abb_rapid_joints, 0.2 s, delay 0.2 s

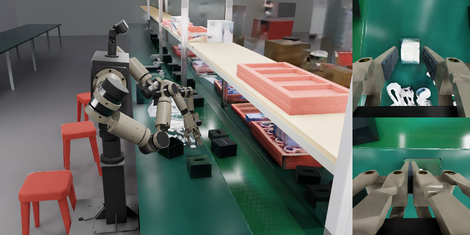R joints 148 -102 41 98 15 -123 -123, 431 -238 157, 44 0 -90, 0 -100 0, 0. L joints -139 -116 154 -46 -32 76 15, 449 39 20, 5 -22 -97, -97 -23 0, 39. Camera 93 -1769 858, 13 93 -34, 99 -14 0
T_ROB_R: MoveAbsJ [148.2,-102.3,40.9,97.9,14.9,-123.3,-122.5], vmax, fine, tool0;
T_ROB_R: g_MoveTo 0.0;
T_ROB_L: MoveAbsJ [-139.1,-116.0,154.1,-46.4,-32.1,75.9,14.7], vmax, fine, tool0;
T_ROB_L: g_MoveTo 39.4;

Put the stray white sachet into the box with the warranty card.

T_ROB_R: g_MoveTo 0.4;
T_ROB_L: MoveAbsJ [-138.0,-117.1,151.2,-46.1,-29.0,76.8,15.9], vmax, fine, tool0;
T_ROB_L: g_MoveTo 39.2;
